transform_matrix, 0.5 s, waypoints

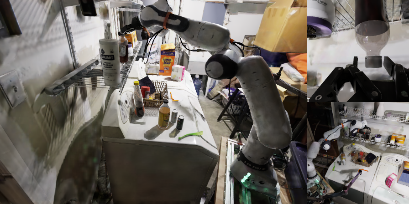R 885 -195 489, 87 3 -50, -3 100 0, 52. Camera 265 658 630, 34 -78 -53, -90 -43 6
matrix: -0.496 -0.034 0.868 0.885 -0.019 0.999 0.028 -0.195 -0.868 -0.002 -0.496 0.489; gripper: 0.052

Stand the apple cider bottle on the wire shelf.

matrix: -0.507 -0.059 0.860 0.827 -0.029 0.998 0.052 -0.191 -0.861 0.001 -0.508 0.492; gripper: 0.053
